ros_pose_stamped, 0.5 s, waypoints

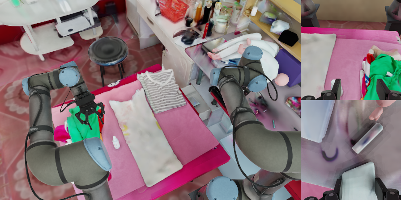R 380 -647 461, 1 -4 -100, -94 -34 0, 50. L 518 65 460, -71 -6 -71, -8 100 0, 55. Camera -106 75 1469, 52 -25 -81, -44 -90 0
right_pose: {position: {x: 0.3797, y: -0.6467, z: 0.4607}, orientation: {x: 0.817, y: -0.576, z: 0.015, w: 0.012}}
right_gripper: {position: 0.0502}
left_pose: {position: {x: 0.5183, y: 0.0649, z: 0.4600}, orientation: {x: 0.038, y: -0.923, z: 0.018, w: 0.383}}
left_gripper: {position: 0.0554}

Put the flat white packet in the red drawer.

right_pose: {position: {x: 0.4088, y: -0.5801, z: 0.5114}, orientation: {x: 0.767, y: -0.633, z: 0.079, w: 0.073}}
right_gripper: {position: 0.0112}
left_pose: {position: {x: 0.5182, y: 0.0648, z: 0.4599}, orientation: {x: 0.038, y: -0.923, z: 0.018, w: 0.383}}
left_gripper: {position: 0.0549}
